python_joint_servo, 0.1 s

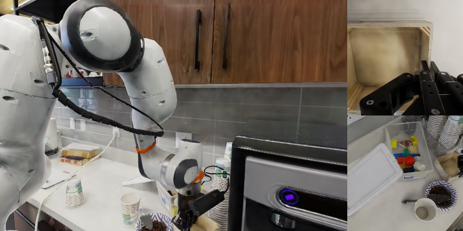R joints -53 20 29 -141 -23 156 -79, 445 -163 61, 0 0 -100, -96 28 0, 5. Camera -63 -418 548, 84 53 -11, 53 -85 2
arm.servo_j([-0.932, 0.347, 0.501, -2.454, -0.399, 2.717, -1.371])
arm.gripper.move(0.005)

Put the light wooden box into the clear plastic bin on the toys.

arm.servo_j([-0.939, 0.342, 0.504, -2.459, -0.396, 2.718, -1.378])
arm.gripper.move(0.000)
